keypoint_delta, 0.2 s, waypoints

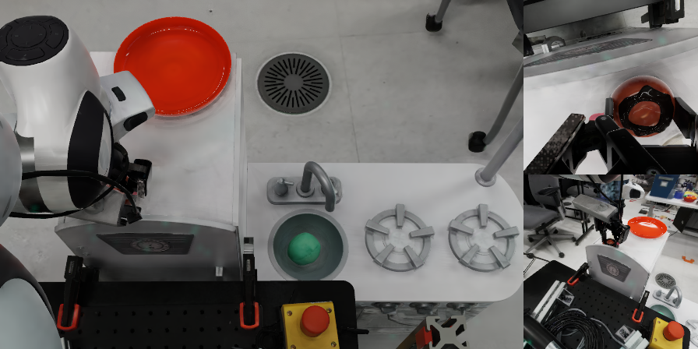R -211 789 348, -1 100 1, -98 -1 19, 60. Camera 808, 0 90 43, 100 0 0

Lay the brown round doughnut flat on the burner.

R509452508463499506542501492
